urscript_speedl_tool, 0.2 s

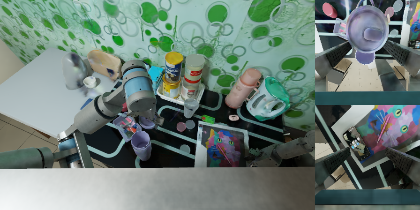R 396 764 162, -18 98 0, 70 12 70, 92. L -50 597 306, 2 99 12, 95 2 -31, 84. Base. Camera 1006, 0 82 57, 100 0 0

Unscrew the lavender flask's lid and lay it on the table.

speedl(in_tool([0.000, 0.000, 0.000, 0.00, 0.00, 0.00]), a=5) # right
rq_move(0) # right
speedl(in_tool([0.175, -0.014, -0.035, 0.05, 0.26, 0.16]), a=5) # left
rq_move(138) # left
set_base([0.000, 0.000, 0.00])
